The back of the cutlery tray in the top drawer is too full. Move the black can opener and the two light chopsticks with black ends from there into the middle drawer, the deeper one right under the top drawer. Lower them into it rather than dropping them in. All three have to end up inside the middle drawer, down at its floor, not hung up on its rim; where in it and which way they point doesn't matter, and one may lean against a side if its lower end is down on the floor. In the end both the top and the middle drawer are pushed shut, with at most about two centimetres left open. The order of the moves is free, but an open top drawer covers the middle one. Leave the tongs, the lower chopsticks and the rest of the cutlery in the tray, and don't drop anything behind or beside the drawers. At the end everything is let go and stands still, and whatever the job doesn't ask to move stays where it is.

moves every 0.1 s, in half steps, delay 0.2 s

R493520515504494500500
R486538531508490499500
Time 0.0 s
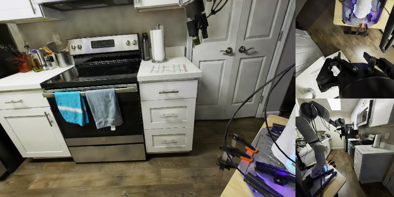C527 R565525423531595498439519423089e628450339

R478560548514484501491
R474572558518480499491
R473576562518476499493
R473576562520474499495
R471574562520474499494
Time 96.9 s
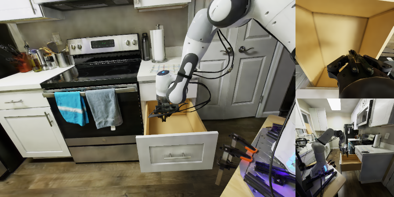C527 R521647450499599514400500494013e580496397

R484596579506496500490
R485582567506496500490
R485588565
R485592565
R485600569
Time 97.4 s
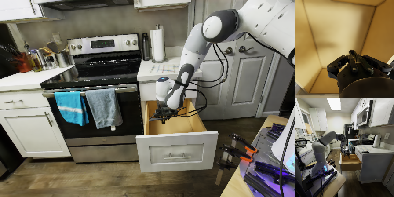C527 R520660460499599515400500494013e579510403

R486582555
R487590547
R487592537
R486592533
R486582529
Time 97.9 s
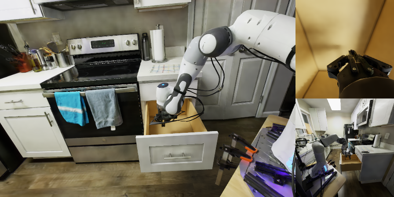C527 R520671468499599516400500493013e579522406

R486576525
R488566521
R487558517
R489550513
R489546509
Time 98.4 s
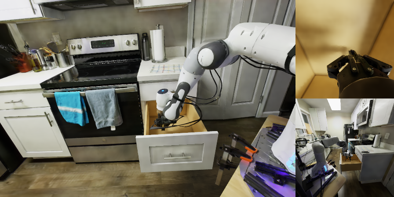C527 R520683471499599516400500493013e579535407

R488542507
R488540507
R488540505
R488536505
R490532503
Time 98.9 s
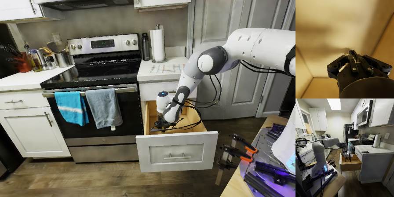C527 R520687471499599516400500494013e579541407

R490526503
R490522503
R490520503
R490518503
R490516503
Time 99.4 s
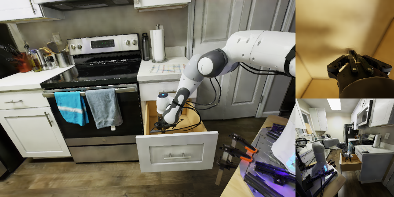C527 R520689472499599516400500493013e579543406

R490510505502498500521
R495504508502500500521
R499498508502500500521
R501496508500500500512
R502496504
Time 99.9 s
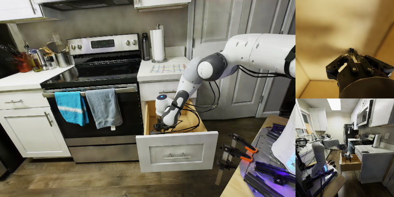C527 R518692471499599516400500492022e578547405

R504498500
R504498498
R504500498
R504500498
R504500498
R504500498
R504500498
R502500496
R502498496
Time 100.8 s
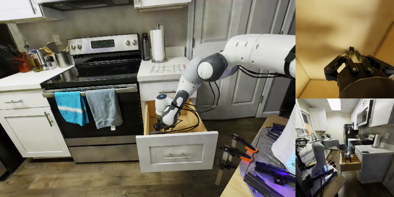C527 R518692472499599516400500492035e579547405

R500498496
R500498496
R500498498
R498496498
R498496498
R498496498
R498496498
R498496500
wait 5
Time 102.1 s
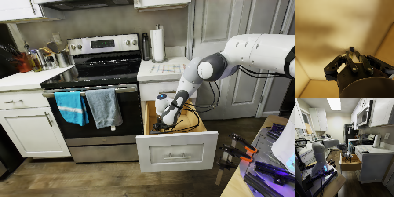C527 R518692472499599516400500492035e579547405

hold
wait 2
R500466500
R500432500
R504386500
R510354499
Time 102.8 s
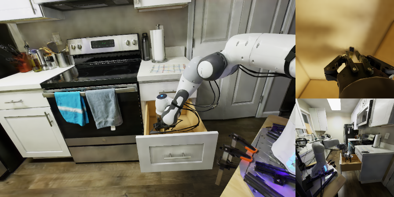C527 R518691472499599516400500492035e579546406

R526336494500504498500
R541330489
R561336485498506498506
R577342482498508498506
R585346482498508498509
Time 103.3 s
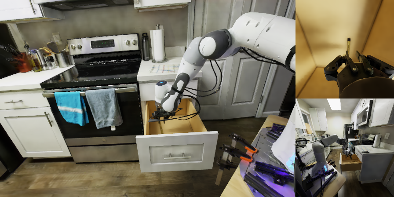C527 R518666475498598517400499492035e580522407

R585348482498508498500
R583348484498508498508
R581348486498508498500
R581348486498508498507
R581348488498508498500
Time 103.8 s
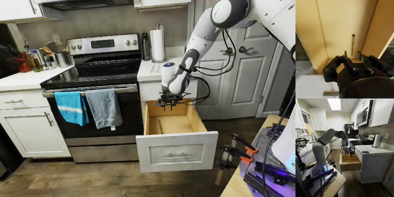C527 R531639475499598517400499497047e589495403

R579348488498508496507
R579348490500508496500
R578348492500508496507
R576350494500508498500
R574350498500508498507
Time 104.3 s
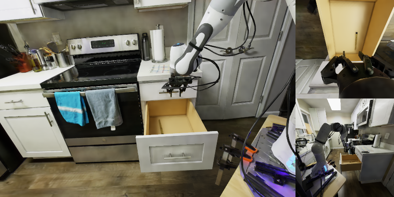C527 R544615475499598517400499501057e600476395

R574350502500508498500
R578356520500508498507
R577360534500506498500
R579378564
R577394587500506500500
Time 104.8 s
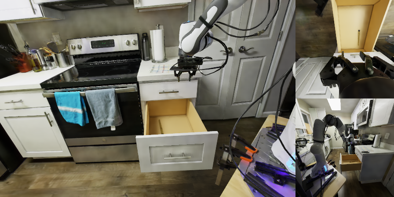C527 R559586476501598518400500505067e611461379

R562424602
R550448611
R539466613
R521484595
R517492599
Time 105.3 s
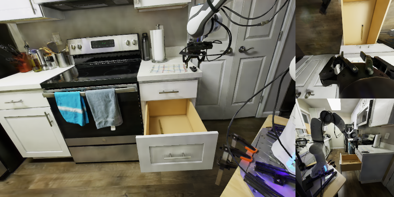C527 R574569488501598519400500507068e616458375

R518496607
R525494616
R520494603
R522494607
R522494607
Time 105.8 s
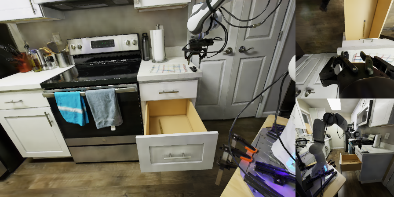C527 R580567500501598518400500507068e616462382

R522492607
R522494603
R514498581
R512500573
R509498566
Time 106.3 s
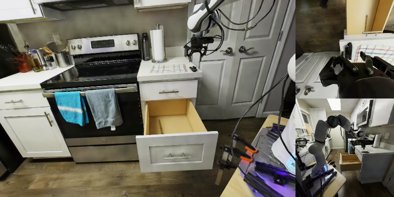C527 R585565513501598518400500507068e617467391

R509496564
R510496559
R510498555
R510498551
R510498549
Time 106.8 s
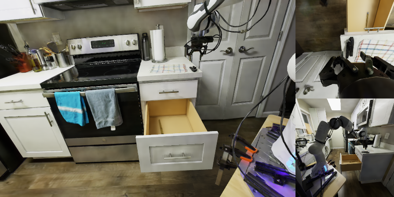C527 R586565519501598518400500507068e617471395

R510498549
R507498546
R505500540
R505500534
R502500530
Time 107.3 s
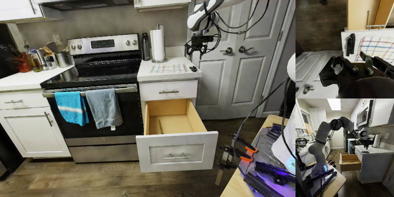C527 R588565523501598518400500507068e617473398

R504500528
R502496528
R498490526
R496484522
R493482515
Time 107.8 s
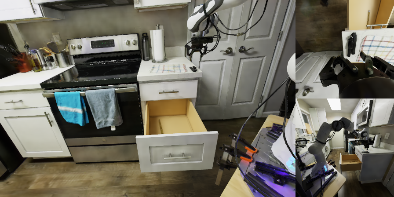C527 R589567524501599516400500508068e617476400

R496486506
R498492500
R502498496
R504502496
R504502494
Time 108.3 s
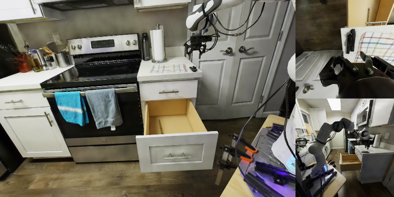C527 R588565528501598518400500508068e616477402

R502502494
R502502494
R502502494
R502502494
R502502494
R500500496
hold
R500496498
R500496498
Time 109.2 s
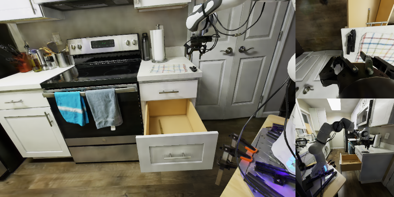C527 R588565527502599517400500508068e616477402

R498522504500502500500
R495548508500504500500
R493568515
R492582523502506500500
R494580527
R496572526
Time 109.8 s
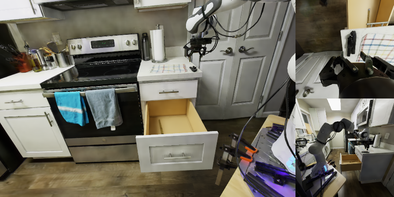C527 R588570526502599516401500510068e616478402

R498554526
R498542524
R498526522
R498516522
R498510520
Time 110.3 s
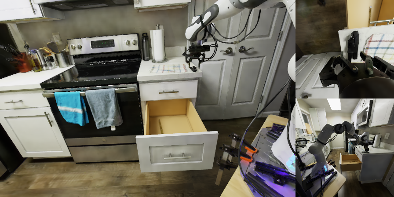C527 R588581528502599515401500512068e615482406

R498506520
R498506520
R498508520
R497508518504498498460
R497506516502498498460
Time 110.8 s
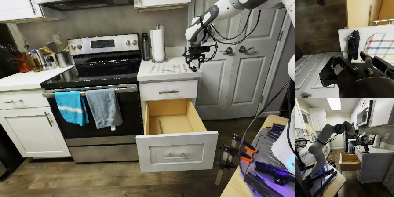C527 R588581528502599516401500512068e615483406

R499504512502498498460
R503500510502500498460
R504498504500500498460
R504500502500500500460
R504498500500500500460
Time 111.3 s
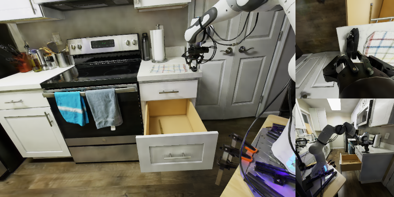C527 R587582530502598517401500511044e614485407

R504498500500500500460
R504498498
R502498498
R502498498
hold
R502476496
R502454494
R499432492
R499416484
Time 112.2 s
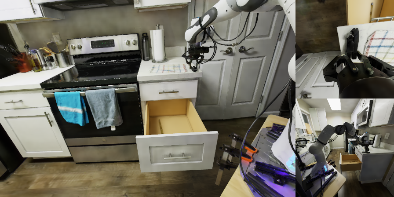C527 R587582531502598518401500511043e614484407

R499430480
R498452478
R496474478
R497488480
R495494480
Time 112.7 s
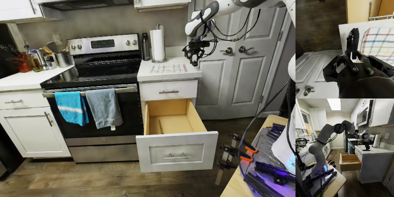C527 R588572532503598519401500512043e615482405

R495494482
R495492482
R493492486
R493492488
R493496490
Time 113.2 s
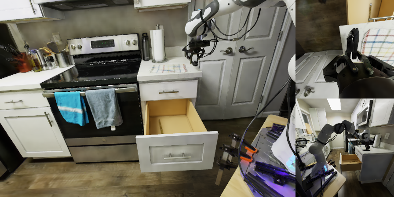C527 R588572531503598518401501512043e615481405

R495500492
R498502494
hold
hold
hold
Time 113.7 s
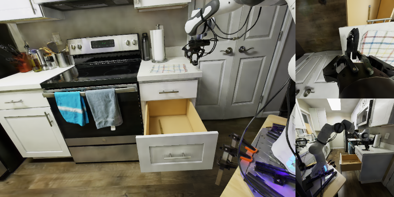C527 R587571529503598517401501512043e615480404

R502500504
R502500504
R502500504
R502500504
R502500504
R500500504
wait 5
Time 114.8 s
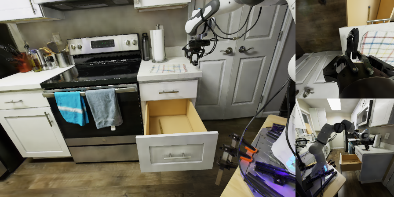C527 R587571529502599517401500511043e615480404

hold
R480500477
R463498455498496500490
R458498447
R449494432
R446492424500498498490
R443492414500498498490
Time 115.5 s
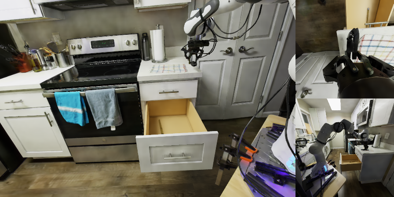C527 R583571525501599517400500509043e614478402

R457492429
R458494427
R460494425500502498490
R456498417500500498490
R465498430
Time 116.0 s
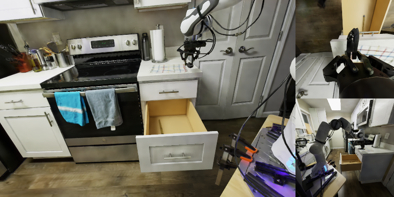C527 R574571515501599516400500506043e612472396

R462498427
R462498425
R458498417502502498490
R467498432
R467498430502500498490
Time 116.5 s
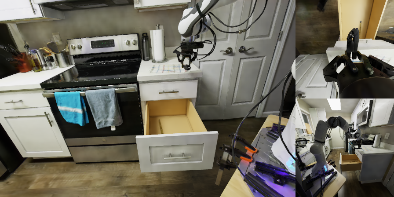C527 R566571502500599515400499504043e611467389

R466502426
R460504419502500496490
R467504434
R467514436
R469528440
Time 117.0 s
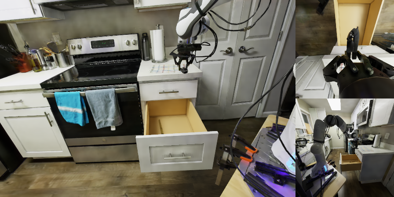C527 R557573488499599514400499502043e610463381

R465540436504500496490
R474534452
R477546462
R482558473506502496490
R480574477506502496490
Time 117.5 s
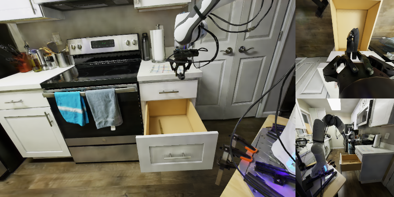C527 R550579476499599513400499501043e608461378

R483562485
R484574495
R486582507
R489594513
R491578515
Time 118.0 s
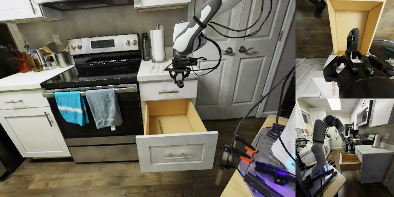C527 R548590471499599514400499501043e606463380

R489584515
R487586517
R485594519
R485576519
R484582521
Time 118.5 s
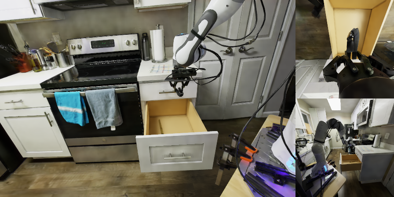C527 R548604471499599514400499501043e602468387

R482586525
R482596527
R482582525
R482588525
R482592525
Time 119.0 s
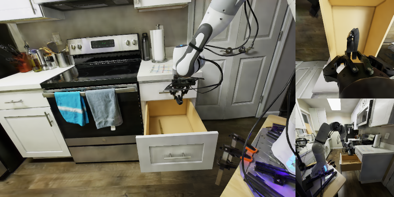C527 R548617471499599514400499501043e598475392

R482600527
R484584525
R484588525
R484592525
R484602525
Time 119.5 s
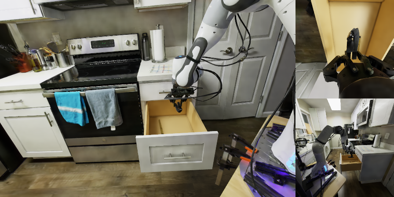C527 R547633471499599514400499501043e593485399

R484586523
R484592521
R484596523
R484606523
R486588523
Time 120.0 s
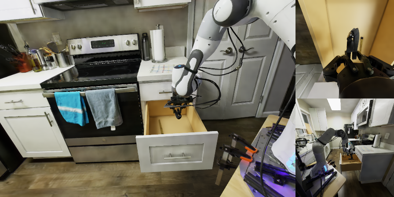C527 R547647472500599514400499502043e589496404

R486594521
R486598521
R486606523
R486590521
R485596519
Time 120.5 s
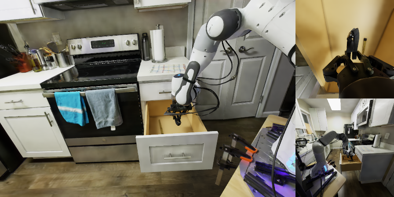C527 R546661473500599514400500501043e586508408

R485596519
R487596519
R487592519
R487570517
R487560517
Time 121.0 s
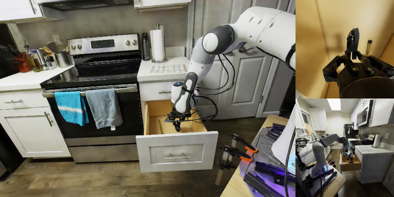C527 R546675474500599514400500501043e584520410

R485552515
R487550513
R489548511
R491546509
R491542509
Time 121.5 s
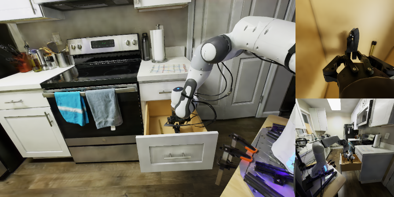C527 R546683475500599514400500501043e584529411

R491540509
R491538509
R492536507
R492530507
R492526505
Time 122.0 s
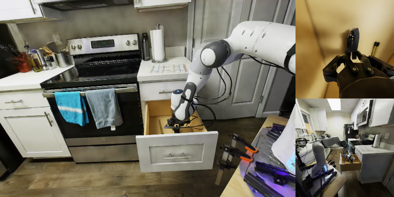C527 R546687476500599515400500501043e584533411

R494520504
R494518504
R494518502
R494518502
R496516502500500498519
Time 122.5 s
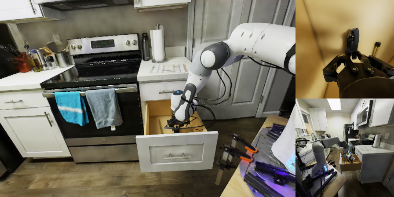C527 R545689476500599515400499501043e584535411

R496512500500500498519
R500508502500500498519
R502502502500500498513
R504500500
R504500496
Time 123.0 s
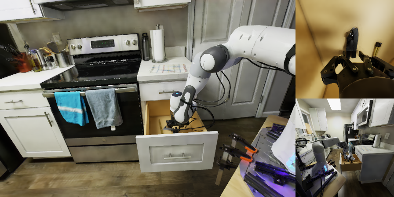C527 R544691477500599516400500501059e583538410

R504500496
R504500496
R502500496
R502500496
hold
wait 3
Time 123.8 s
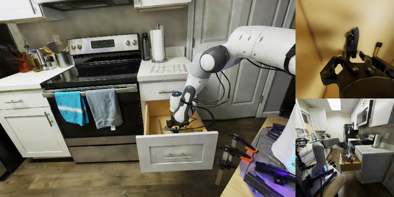C527 R545691477501599516400500501063e583538410

hold
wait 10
R500464500
R500432500
R500388498
R502354496
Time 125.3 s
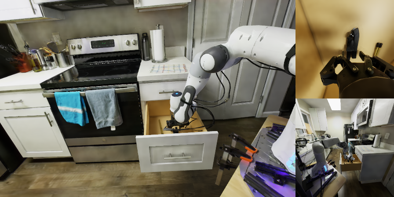C527 R545690477501599516400500501063e583536410

R505334490
R511326481
R514326469
R515330461496496494500
R508336441495492490490
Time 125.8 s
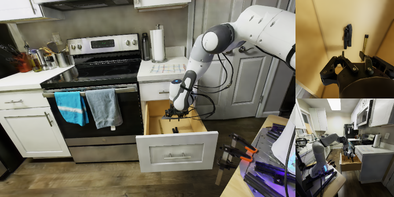C527 R543666479499598518400499502063e584516408

R500342424497486486490
R490358398499478482479
R485372383500474478488
R485400381502474476478
R488424387502476476488
